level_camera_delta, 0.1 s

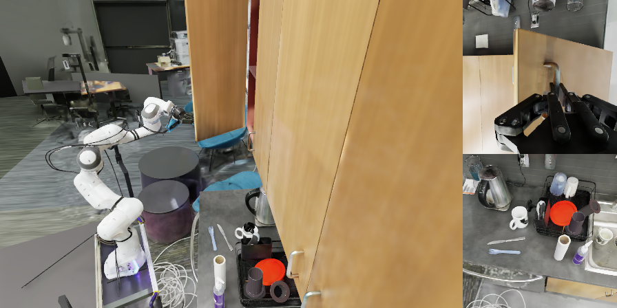R -182 606 1377, 91 23 -33, 34 1 94, 11. Camera 1205, 0 51 86, 100 0 0

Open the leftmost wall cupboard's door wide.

R489497535502504503489
